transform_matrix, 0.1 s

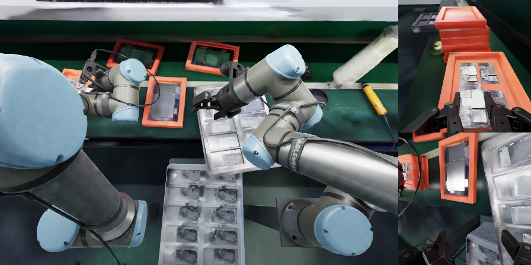R 340 -5 172, -1 57 -82, 0 -82 -57, 88. L 471 452 92, 13 81 -58, 99 -14 3, 43. Camera 64 5 751, 34 1 -94, 1 -100 0
right matrix: 1.000 0.000 -0.006 0.340 0.003 -0.819 0.574 -0.005 -0.004 -0.574 -0.819 0.172; gripper: 0.088
left matrix: 0.059 0.990 0.131 0.471 0.574 -0.141 0.806 0.452 0.817 0.028 -0.577 0.092; gripper: 0.043

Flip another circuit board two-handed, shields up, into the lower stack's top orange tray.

right matrix: 1.000 0.000 -0.006 0.340 0.004 -0.819 0.574 -0.005 -0.005 -0.574 -0.819 0.172
left matrix: 0.063 0.990 0.130 0.470 0.574 -0.142 0.806 0.452 0.816 0.024 -0.577 0.089; gripper: 0.032
